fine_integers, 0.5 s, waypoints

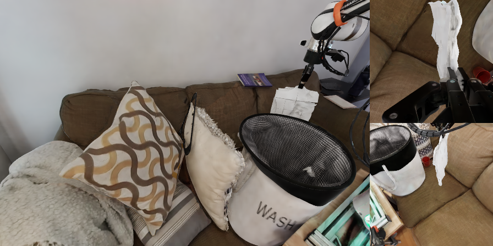R 486 -223 544, -1 1 -100, -44 90 1, 9. Camera 77 738 857, 69 -46 -56, -52 -85 7
48646,-22263,54426,7041,-30550,-186,881

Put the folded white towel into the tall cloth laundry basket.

44090,-15303,74084,6669,-30660,-10,0
